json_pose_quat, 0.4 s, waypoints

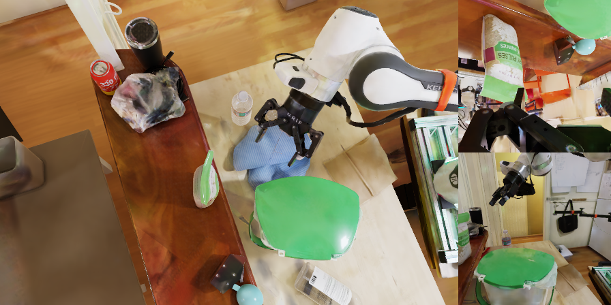R 676 -38 405, 45 58 -68, -71 69 12, 84. Camera 800 178 1283, -3 -25 -97, -100 8 1
{"arm": {"position": [0.676, -0.038, 0.405], "rotation": [0.345, -0.333, 0.853, 0.205], "gripper": 0.084}}

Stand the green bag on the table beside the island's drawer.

{"arm": {"position": [0.803, -0.085, 0.396], "rotation": [0.411, -0.423, 0.776, 0.224]}}
